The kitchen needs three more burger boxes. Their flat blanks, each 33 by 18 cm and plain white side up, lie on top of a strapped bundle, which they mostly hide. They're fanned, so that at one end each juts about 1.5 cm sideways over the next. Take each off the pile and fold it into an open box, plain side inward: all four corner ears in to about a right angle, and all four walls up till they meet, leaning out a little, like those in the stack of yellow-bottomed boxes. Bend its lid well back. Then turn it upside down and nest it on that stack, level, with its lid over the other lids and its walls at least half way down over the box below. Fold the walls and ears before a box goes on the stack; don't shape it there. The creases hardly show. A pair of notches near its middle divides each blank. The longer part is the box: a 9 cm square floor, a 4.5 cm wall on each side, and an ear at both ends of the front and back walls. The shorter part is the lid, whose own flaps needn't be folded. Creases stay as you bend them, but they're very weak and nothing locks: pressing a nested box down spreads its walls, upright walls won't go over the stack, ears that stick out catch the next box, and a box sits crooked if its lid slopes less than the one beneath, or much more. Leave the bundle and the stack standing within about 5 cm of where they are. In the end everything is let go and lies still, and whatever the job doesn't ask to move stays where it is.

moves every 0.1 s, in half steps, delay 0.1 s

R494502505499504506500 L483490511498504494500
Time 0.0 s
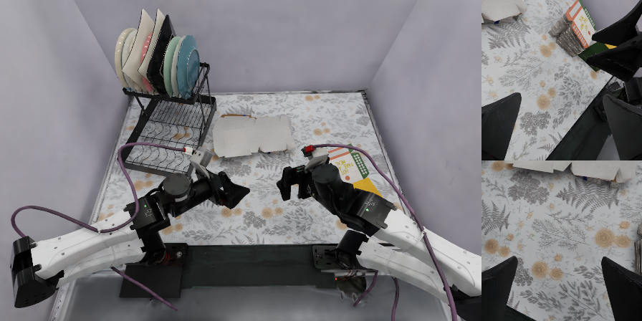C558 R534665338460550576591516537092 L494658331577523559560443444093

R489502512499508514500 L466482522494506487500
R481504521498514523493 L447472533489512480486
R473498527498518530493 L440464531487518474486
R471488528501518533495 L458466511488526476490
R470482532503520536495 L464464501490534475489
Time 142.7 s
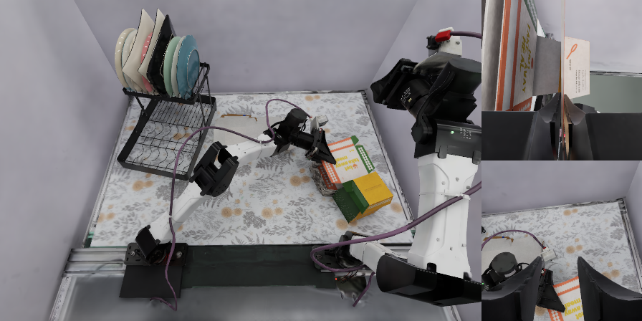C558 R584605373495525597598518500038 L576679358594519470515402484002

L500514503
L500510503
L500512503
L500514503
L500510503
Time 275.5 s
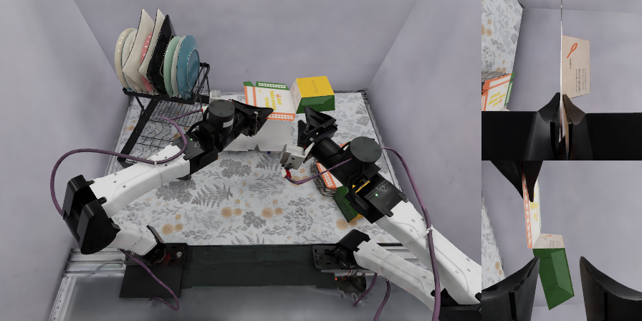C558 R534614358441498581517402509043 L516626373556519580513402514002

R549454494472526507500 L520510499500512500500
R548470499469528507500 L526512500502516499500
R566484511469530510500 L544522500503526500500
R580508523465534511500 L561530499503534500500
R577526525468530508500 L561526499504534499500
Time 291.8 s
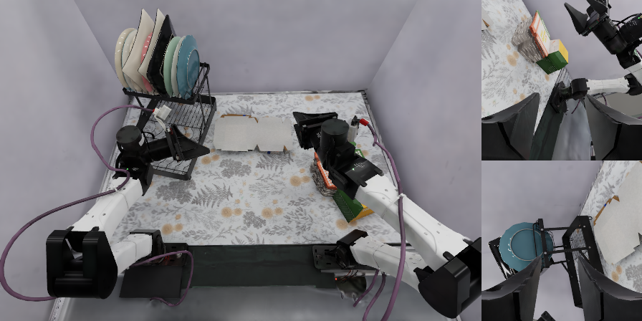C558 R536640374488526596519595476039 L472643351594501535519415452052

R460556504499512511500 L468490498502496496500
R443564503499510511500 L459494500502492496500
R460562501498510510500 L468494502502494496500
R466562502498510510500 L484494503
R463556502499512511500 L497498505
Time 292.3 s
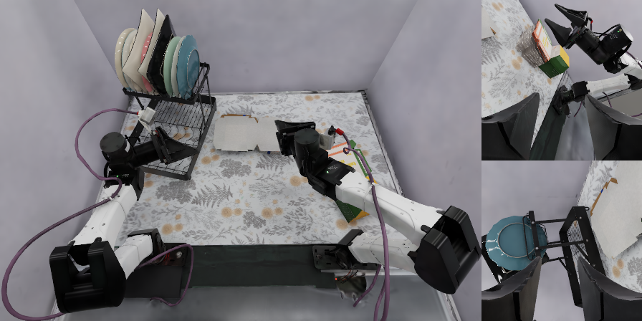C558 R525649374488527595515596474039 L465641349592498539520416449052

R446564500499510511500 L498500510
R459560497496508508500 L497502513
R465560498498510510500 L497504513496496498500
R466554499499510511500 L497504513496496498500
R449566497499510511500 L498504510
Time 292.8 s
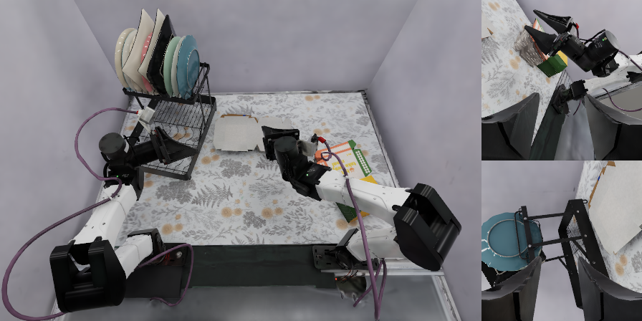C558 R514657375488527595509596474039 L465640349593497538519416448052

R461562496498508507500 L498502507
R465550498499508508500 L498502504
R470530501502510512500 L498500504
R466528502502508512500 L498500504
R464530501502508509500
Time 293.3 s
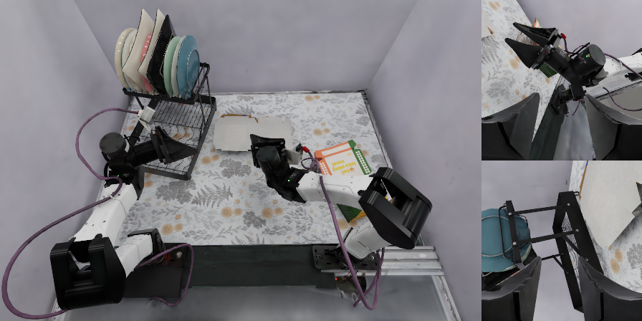C558 R505669375488529595506596471039 L465641350592497538519416449052

R476514502502506509500
R484506503505508509500
R487502503503508507500
R486506501502506506500
R484512500501506504500
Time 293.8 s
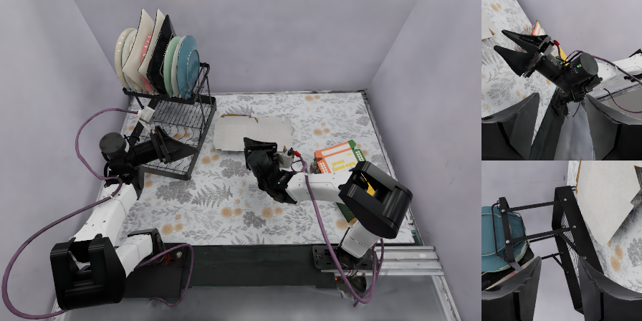C558 R500673375488529595503596471039 L464641350592497539519416449052

R489512499501506504500
R489512499501506504500
R489512499501506504500
R492506499
R496504498
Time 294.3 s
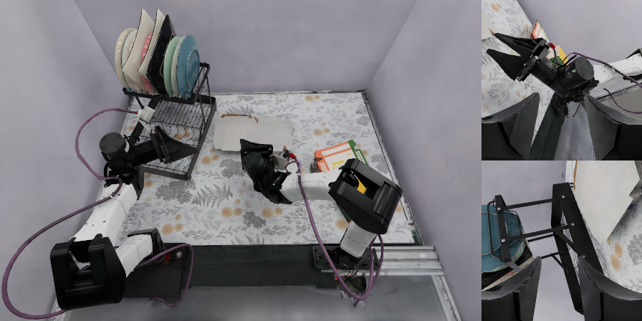C558 R496675376488529595501596471039 L464641350592497539519416449052

hold
R503500497
R503502497
R503502497
R503502497
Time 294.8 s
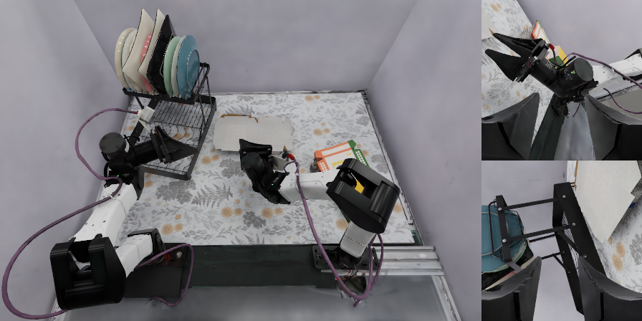C558 R496675376489528595500596472039 L464641350592497539519416449052

R503504497
R502504499
R502504499
R502504499
hold
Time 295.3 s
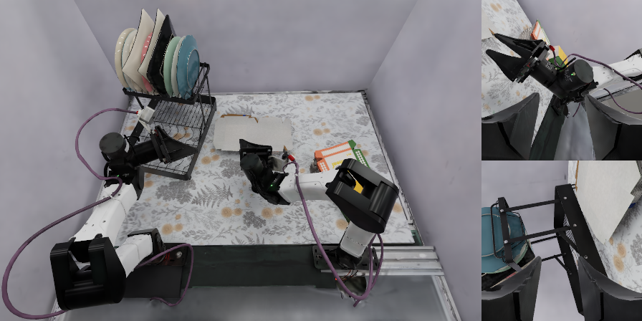C558 R496675375490528596498596472039 L464641350592497539519416449052

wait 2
R488518502 L493504501498496501500
R475532505 L487508500498492501500
R456552510499500498495 L477514500497488503500
R445562511500500500495 L472520497498484504500
R455540511 L477522498497488503500
R456536512503502507500 L475526497495486504500
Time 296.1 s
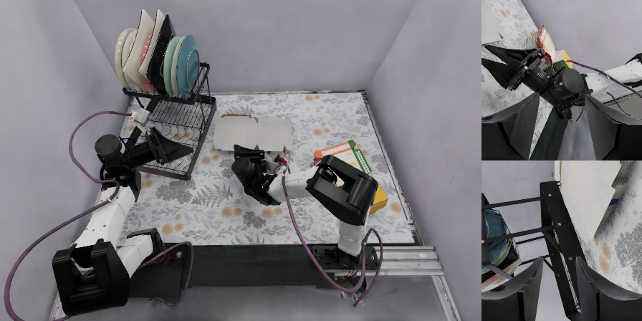C558 R490685376491531595503595469035 L461641351589498545523416451052

R456534515505502509500 L473528499494484502500
R460526517508504509500 L476526499494486502500
R464538516505502506500 L477526498495486504500
R474534516505502506500 L479524499495486504500
R478522518506502508500 L479524499494488502500
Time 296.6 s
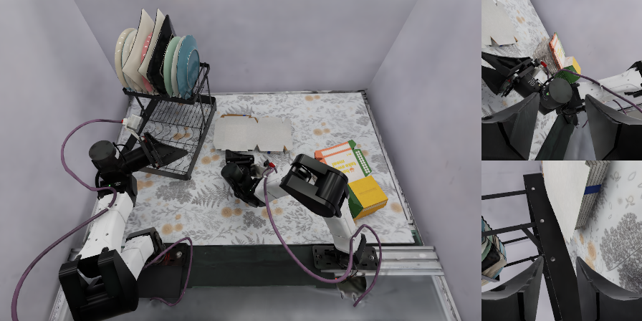C558 R482695378491531595503595469035 L456644351584500553529416454052

R486518521505502509500 L480524498496488501500
R494514521505502506500 L485522497496492501500
R496510524505502506500 L487520497496492501500
R500506526504502505500 L493514498
R502502524 L497510497
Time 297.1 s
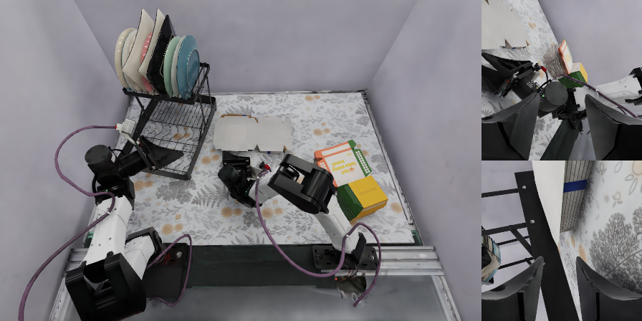C558 R479701380490530595501595470035 L452647351580502560534416457052

R504500527 L500510497
R506498526 L500510497
R506500526 L502508496
R506504526 L502508496
R504502520 L502508496
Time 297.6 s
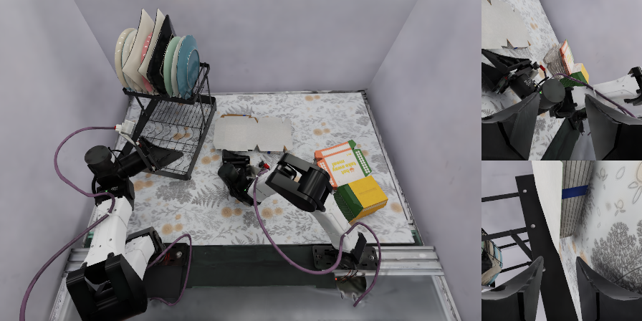C558 R479702383492529595500596471035 L452648351580502560534416458052

R502500519 L502504499
R502500512
R500498510
R500500510
R500500510
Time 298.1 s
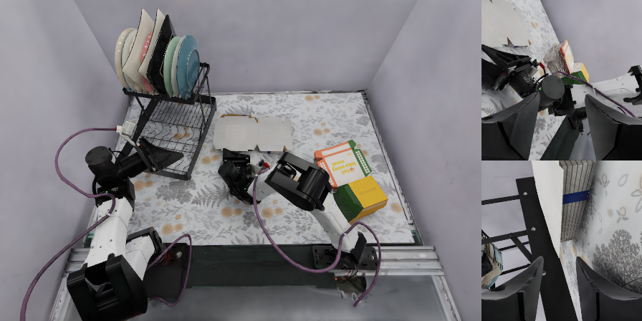C558 R479702384492529596499596471035 L452648351580503560534416459052

R502500509
R502500506
hold
hold
hold
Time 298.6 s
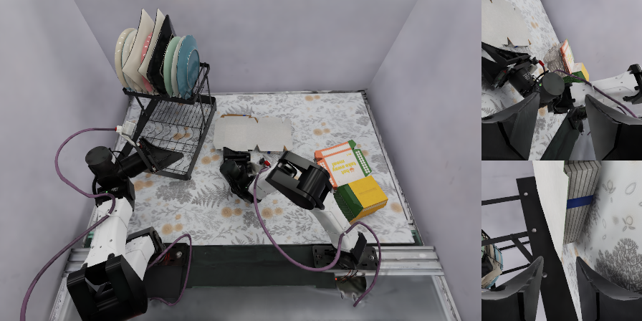C558 R480702386491528595500596472035 L452648351580503560534416459052

hold
hold
R503502503500500500495
R506504508500500500495
R509504514500500500491
R511506520500500500494
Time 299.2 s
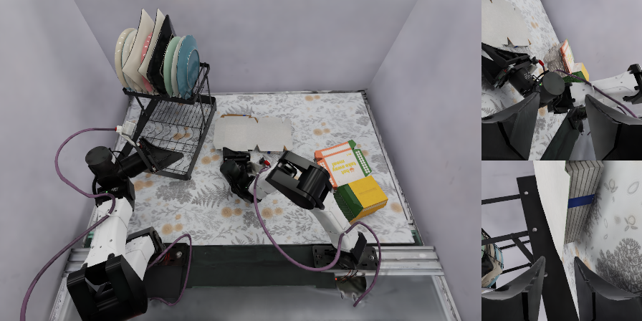C558 R480702386490528595500596472030 L452648351580503560534416459052

R508506517
R505504516
R501500514
R499496514
R497494515501500502495
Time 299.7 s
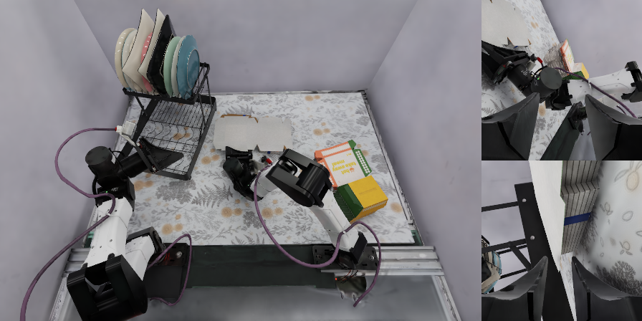C558 R482703389491529595500596471025 L452648351580503560534416459052

R497494515501500502495
R497496513
R498498507
R498500504
hold
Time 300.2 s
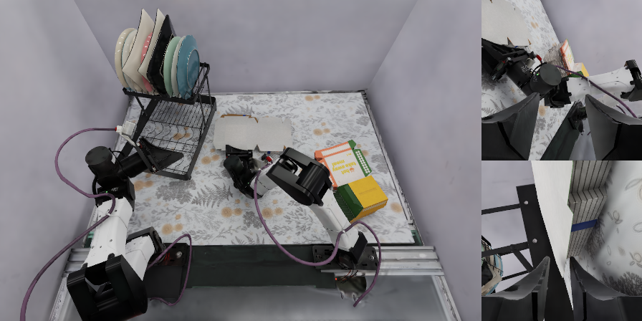C558 R482703391490528595500596471021 L452648351580503560534416459052

hold
R497498503
R498496501
hold
hold
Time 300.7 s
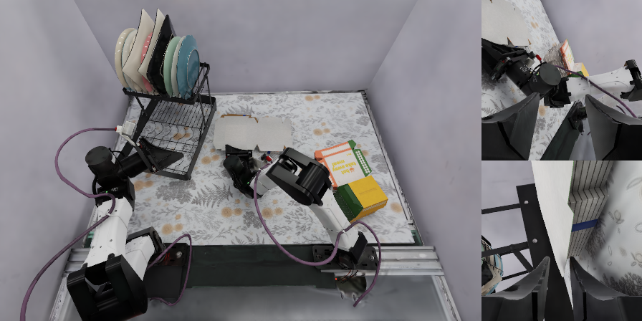C558 R481703391490528595500596472021 L452648351580503560534416459052

hold
R501496502500500500495
R501492502500500500495
R501488502500500500491
R501484502500500500494
R500482500500500500493
R500482500
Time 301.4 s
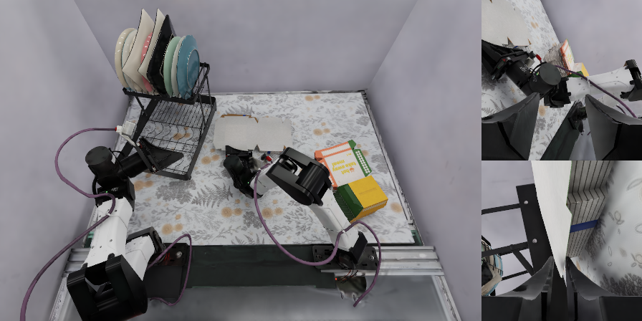C558 R481703391490528595500596471011 L452648351580503560534416459052

R500482500500500500494
R500482500500500500495
R502482499500500500495
R503488497
R502498496
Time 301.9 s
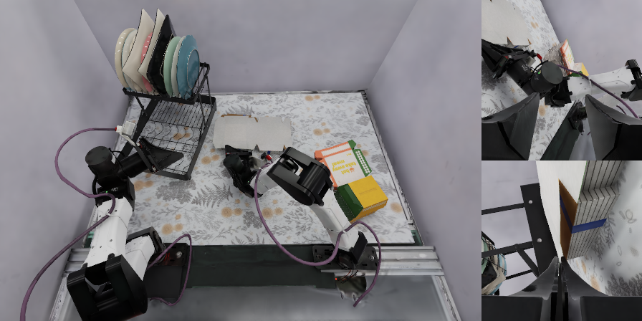C558 R481701392490527596499596472002 L452648351580503560534416459052

R502498496
R502498496
R502498496500500500504
hold
hold
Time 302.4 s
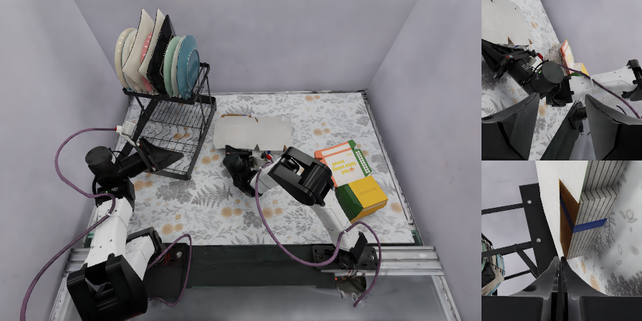C558 R481701391490529595500596471001 L452648351580503560534416459052

hold
R502484499
R501470502
R502444506503500500500
R503428510
R506416513504500499500
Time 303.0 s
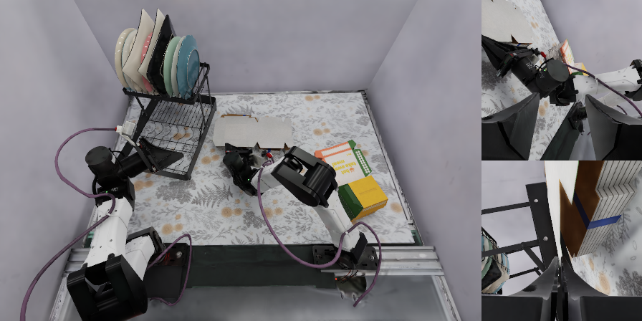C558 R481696391490528596499596472002 L452648351580503560534416459052

R508412519506502498500
R508436519
R509434514503500497500
R510426510
R508430507504498499500
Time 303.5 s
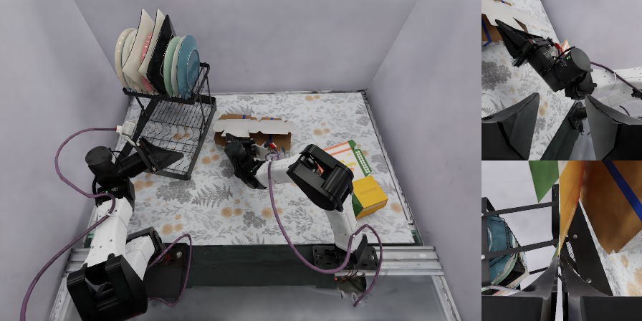C558 R483682393490525596500597474002 L452648351580503560534416459052

R514420491507492502500
R519424479507486502500
R520454476503488500500
R528464465503478500500
R529472453504468502500
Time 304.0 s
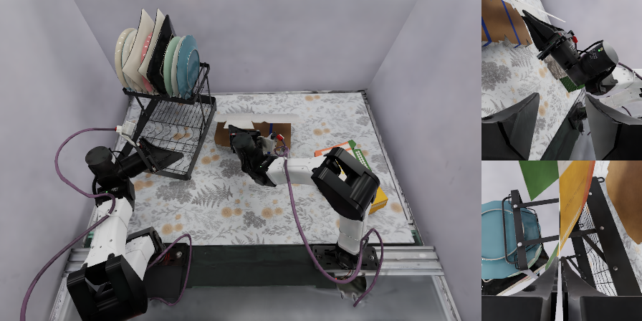C558 R487666389485521597498598479002 L452648351580503560534416459052

R523490461503472500500
R522472457509464505500
R515456452514458511500
R512470457512464508500
R515460452514460511500
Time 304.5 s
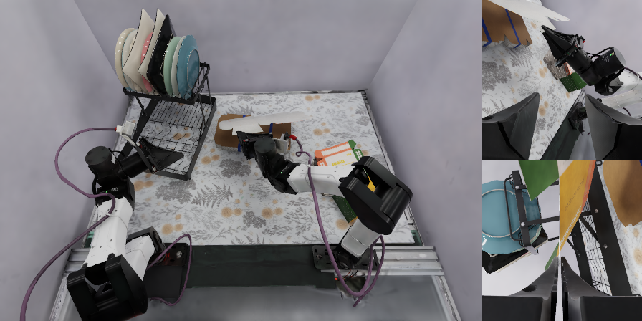C558 R495664380468522592503598478002 L452648351580503560534416459052

R510448446517452515500
R508466452512460511500
R514460447514456511500
R511452440516452513500
R507468448513458510500
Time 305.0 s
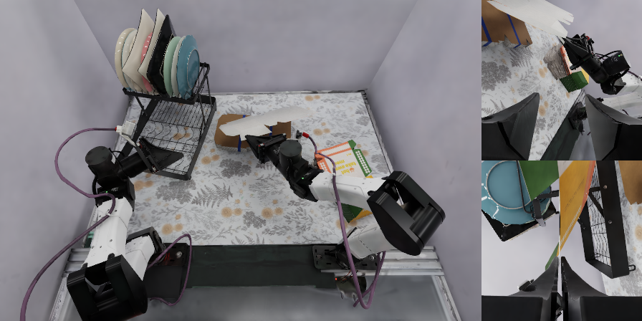C558 R501658371449515584502599483002 L452648351580503560534416459052

R515464442513456510500
R511456434516450510500
R509470444512458508500
R517466438513454510500
R515466429513448510500
